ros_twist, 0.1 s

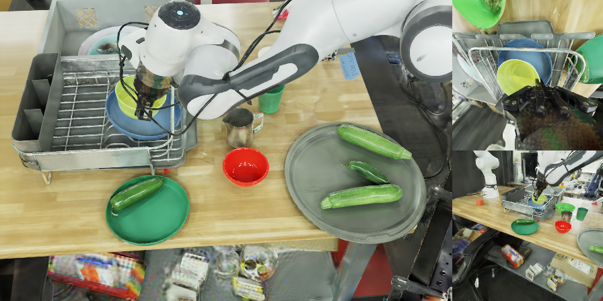R 856 95 146, 40 -3 -91, -50 83 -25, 3. Camera 285 673 941, 33 -56 -76, -86 -51 0

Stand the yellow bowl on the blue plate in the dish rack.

twist: {linear: {x: 0.018, y: 0.002, z: -0.051}, angular: {x: -0.09, y: 0.02, z: -0.05}}
gripper: {position: 0.000}
